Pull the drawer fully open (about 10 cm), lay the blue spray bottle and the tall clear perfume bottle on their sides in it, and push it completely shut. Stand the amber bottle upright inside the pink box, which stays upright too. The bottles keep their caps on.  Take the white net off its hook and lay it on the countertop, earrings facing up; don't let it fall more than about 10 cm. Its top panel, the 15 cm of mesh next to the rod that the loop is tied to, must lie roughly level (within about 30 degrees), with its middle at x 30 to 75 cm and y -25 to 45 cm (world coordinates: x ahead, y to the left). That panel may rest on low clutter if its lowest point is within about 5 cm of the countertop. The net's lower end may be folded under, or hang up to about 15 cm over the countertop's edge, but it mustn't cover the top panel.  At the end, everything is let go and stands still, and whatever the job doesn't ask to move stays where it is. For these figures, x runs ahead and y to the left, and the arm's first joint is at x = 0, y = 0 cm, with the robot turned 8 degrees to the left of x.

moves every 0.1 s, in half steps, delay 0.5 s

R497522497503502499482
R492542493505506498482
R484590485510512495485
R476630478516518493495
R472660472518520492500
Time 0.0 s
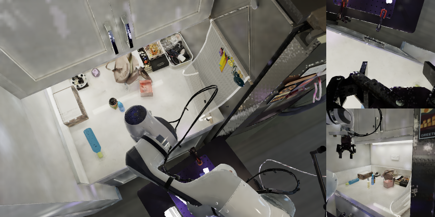C571 R486766298508599489431497427088e573704230

R472674468518524492500
R470678467518524492500
R470678467518526492500
R469672469517524494500
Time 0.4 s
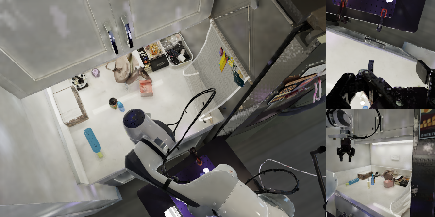C571 R485775297510599492429501430070e572704230

R469666471517524494500
R470654473515524495500
R472642478513522494500
R474628485513520494500
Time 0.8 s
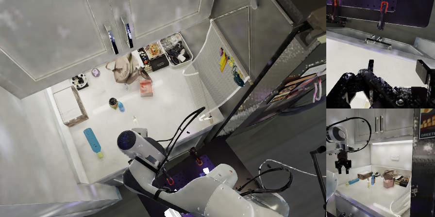C571 R481801292515599500422512438069e567702230

R475618488511518494500
R478606489510514497500
R480600490508510501500
R486590492507506505500
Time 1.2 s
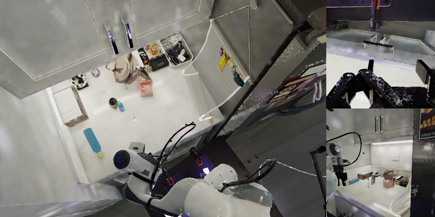C571 R477825287519598508417520448069e556699236

R492584493507502509500
R497578492506502511500
R499576491506500511500
R501578492508500514500
